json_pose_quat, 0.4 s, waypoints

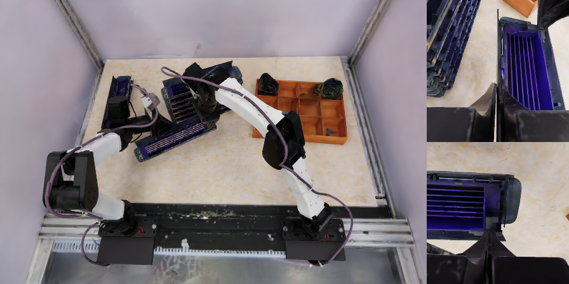R 326 38 142, 20 20 -96, 51 -85 -7, 0. L 326 161 135, 41 -87 -28, -83 -48 27, 4. Camera -184 -40 956, 48 6 -88, 3 -100 -6
{"right": {"position": [0.326, 0.038, 0.142], "rotation": [0.073, -0.955, -0.260, -0.125], "gripper": 0.000}, "left": {"position": [0.326, 0.161, 0.135], "rotation": [0.390, 0.728, -0.328, 0.458], "gripper": 0.004}}

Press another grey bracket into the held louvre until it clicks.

{"right": {"position": [0.329, 0.022, 0.189], "rotation": [0.084, -0.950, -0.256, -0.161]}, "left": {"position": [0.327, 0.162, 0.132], "rotation": [0.384, 0.732, -0.330, 0.455], "gripper": 0.000}}
